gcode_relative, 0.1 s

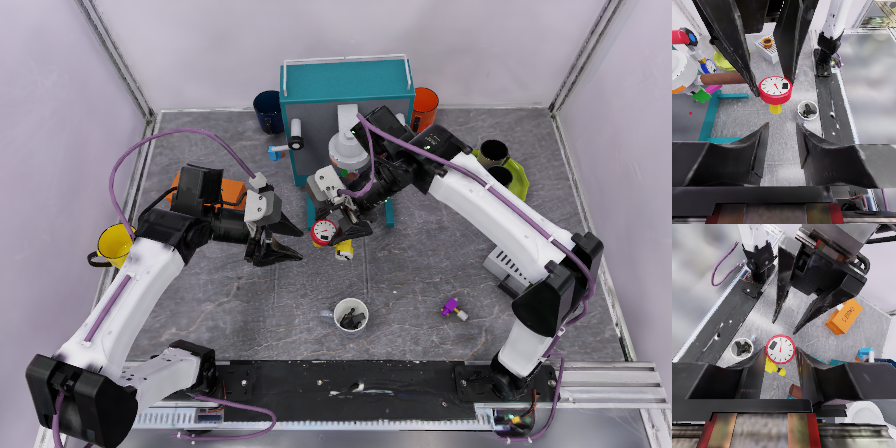R 207 46 278, -32 78 -54, 87 47 17, 45. L 198 101 246, 3 -95 -32, -100 -2 -2, 40. Camera -162 11 952, 49 3 -87, 1 -100 -2

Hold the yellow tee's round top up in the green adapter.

T1 G91 G1 X-0.7 Y0.4 Z0.0 A0.0 B0.0 C0.0 S0.0
T2 G91 G1 X0.0 Y0.0 Z0.0 A0.0 B0.0 C0.0 S40.6
